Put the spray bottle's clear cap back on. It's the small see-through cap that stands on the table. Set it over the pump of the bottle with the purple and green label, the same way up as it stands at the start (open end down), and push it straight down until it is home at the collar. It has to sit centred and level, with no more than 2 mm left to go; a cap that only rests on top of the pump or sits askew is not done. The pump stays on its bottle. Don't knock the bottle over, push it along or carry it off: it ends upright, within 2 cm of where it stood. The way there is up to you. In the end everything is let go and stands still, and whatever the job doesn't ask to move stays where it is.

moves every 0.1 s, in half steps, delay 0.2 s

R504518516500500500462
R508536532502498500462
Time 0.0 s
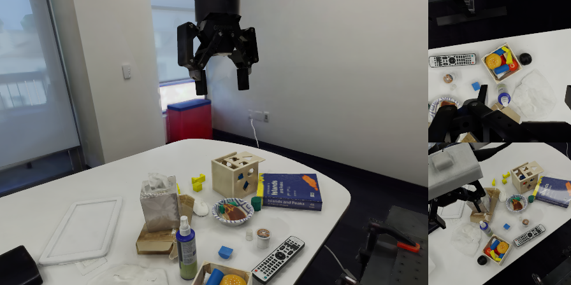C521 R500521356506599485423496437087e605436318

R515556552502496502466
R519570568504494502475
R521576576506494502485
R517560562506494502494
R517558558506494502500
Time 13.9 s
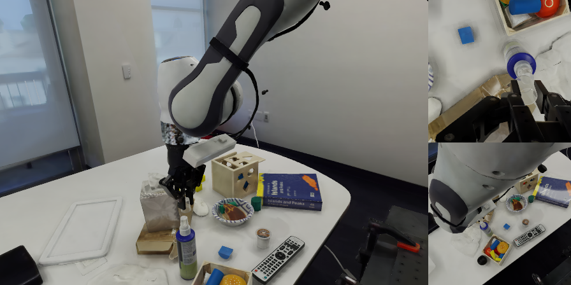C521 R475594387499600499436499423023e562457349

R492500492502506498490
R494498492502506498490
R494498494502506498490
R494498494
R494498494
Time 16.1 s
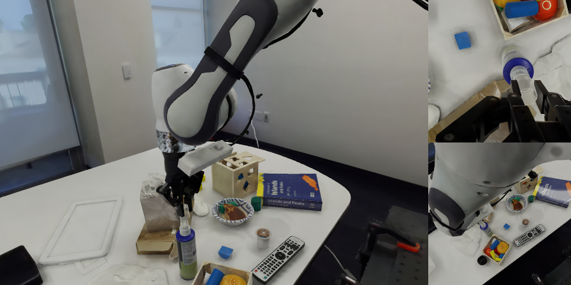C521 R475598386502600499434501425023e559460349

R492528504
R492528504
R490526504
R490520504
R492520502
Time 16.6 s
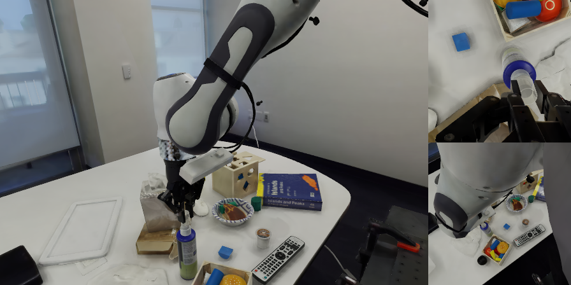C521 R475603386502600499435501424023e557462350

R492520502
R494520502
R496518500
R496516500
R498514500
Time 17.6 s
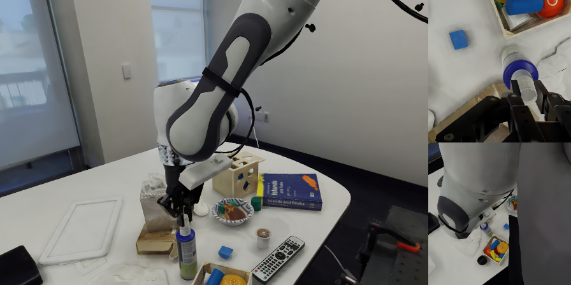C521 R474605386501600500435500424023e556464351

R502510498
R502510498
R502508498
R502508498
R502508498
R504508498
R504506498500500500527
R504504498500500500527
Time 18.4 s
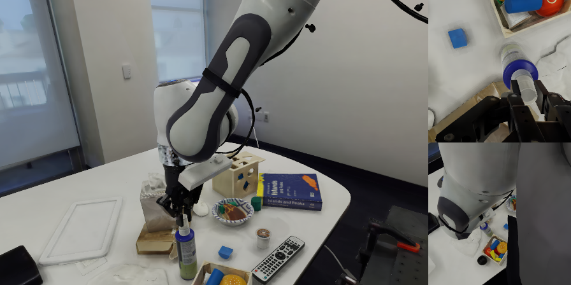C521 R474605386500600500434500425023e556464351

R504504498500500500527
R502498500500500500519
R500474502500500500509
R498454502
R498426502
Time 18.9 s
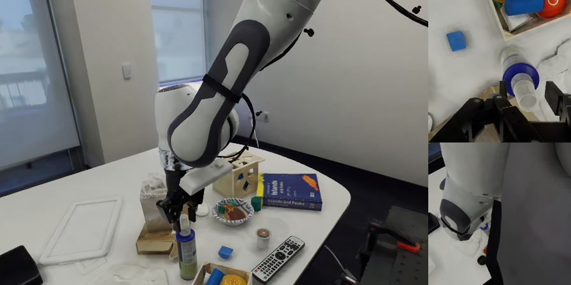C521 R474608386501600500434500425050e555464351

R502402502
R506386498
R510376494
R514404490
R516434486
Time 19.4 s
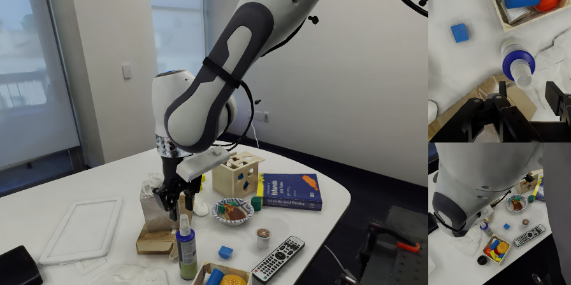C521 R472597388499600502434501425049e558461349

R518462484
R518480482494500498500
R518484482494500498500
R514482484
R510482490
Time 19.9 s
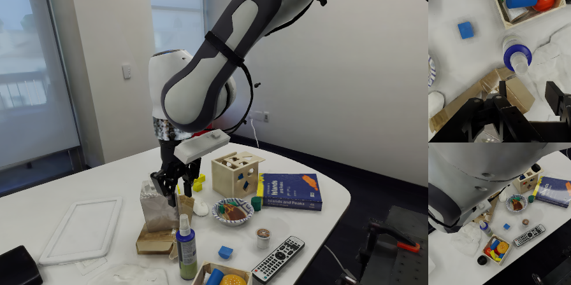C521 R473591387500600502434502425049e562457347

R506486496
R502492500
hold
R498504502
R498506502
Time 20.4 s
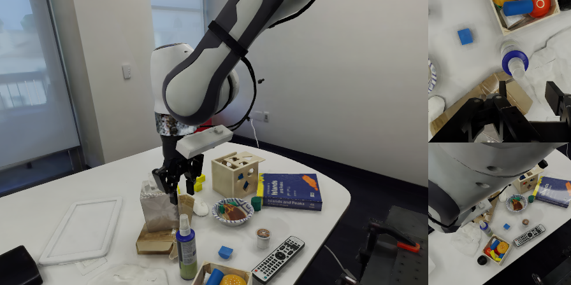C521 R474588386500600500434500425049e564455346

R496506502
R496504502
R496504502
R496504502
R496504502
R496504502
R496504502
R494504502
R494502502
R494502502
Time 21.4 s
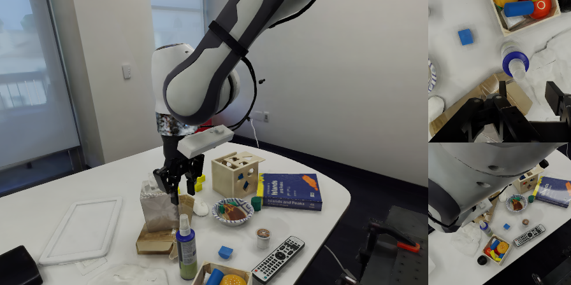C521 R475588386500600500434500425049e564455347

R494500502
R494500502
R494500502
R494500502
hold
hold
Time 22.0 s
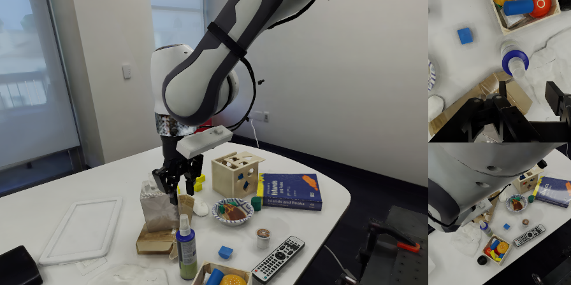C521 R474588386500600500434500425049e563455347

done
